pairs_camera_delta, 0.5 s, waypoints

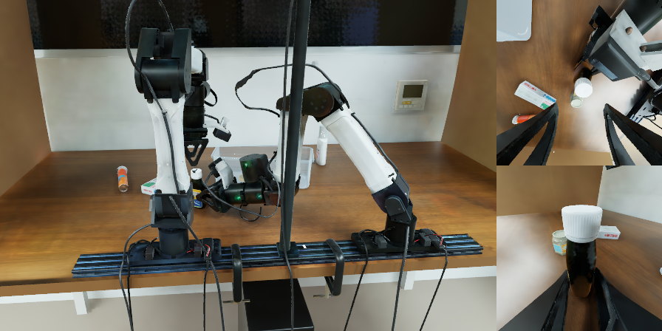R -130 85 1055, -89 8 45, 39 -35 85, 31. L -146 -23 1020, -5 94 34, 24 34 -91, 59. Camera 511, 0 -93 -37

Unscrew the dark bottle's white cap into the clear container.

R: position x=+0 y=+2 z=+2 rotation rx=-0.6 ry=+0.8 rz=+0.2 grip=-31 | L: position x=+1 y=-4 z=-6 rotation rx=+1.8 ry=+8.0 rz=+0.6 grip=+1
